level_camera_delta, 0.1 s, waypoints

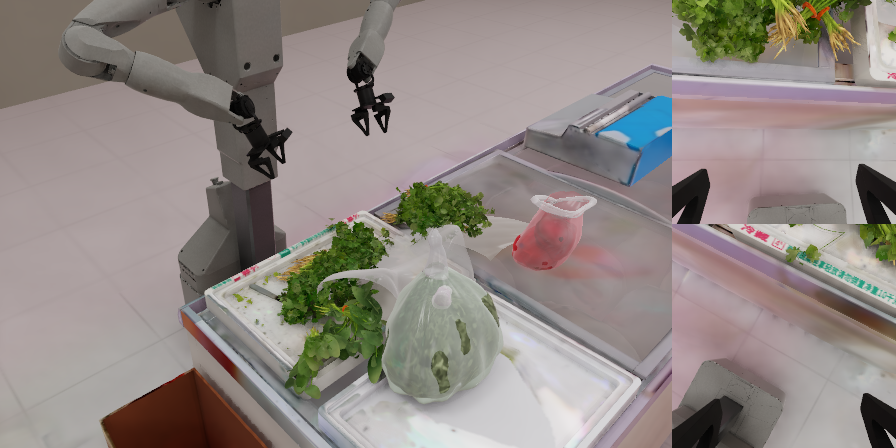R -181 880 1589, 47 88 -8, -31 8 -95, 89. L 137 880 1849, 27 81 -52, -73 -18 -66, 89. Base. Camera 1082, 0 56 83, 100 0 0

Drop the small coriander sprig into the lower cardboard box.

R500500501500500499500 L500500500500500500499 B517508500
